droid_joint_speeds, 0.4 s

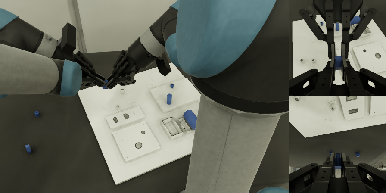R joints -186 -83 123 -124 -45 82, 466 11 147, 0 71 -71, -100 0 0, 11. L joints -200 -79 125 -154 -132 63, 466 48 159, -1 -71 -71, -100 1 0, 11. Camera -127 22 700, 68 -13 -72, -17 -98 1

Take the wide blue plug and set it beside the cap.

[0.00, 0.00, 0.00, 0.00, 0.00, 0.00, 0.68, 0.00, 0.00, 0.01, -0.01, 0.00, 0.00, 1.00]
